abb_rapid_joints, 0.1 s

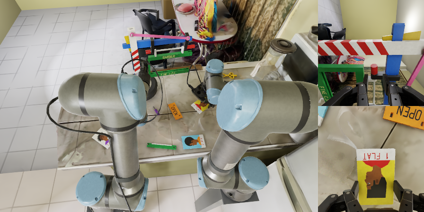R joints 81 -85 131 -140 -93 -130, 444 -249 57, 6 -3 -100, 86 52 4, 73. L joints -99 -114 -132 64 88 -90, 571 68 297, 98 -18 -1, 1 -1 100, 34. Camera -155 49 945, 56 -3 -83, -9 -100 -3
T_ROB_R: MoveAbsJ [81.1,-84.6,130.5,-139.8,-92.7,-130.0], vmax, fine, tool0;
T_ROB_R: g_MoveTo 73.4;
T_ROB_L: MoveAbsJ [-99.2,-113.8,-132.0,64.5,87.7,-90.1], vmax, fine, tool0;
T_ROB_L: g_MoveTo 34.4;

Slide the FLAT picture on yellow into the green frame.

T_ROB_R: MoveAbsJ [83.6,-85.3,133.1,-153.4,-96.4,-135.1], vmax, fine, tool0;
T_ROB_R: g_MoveTo 33.7;
T_ROB_L: g_MoveTo 34.1;
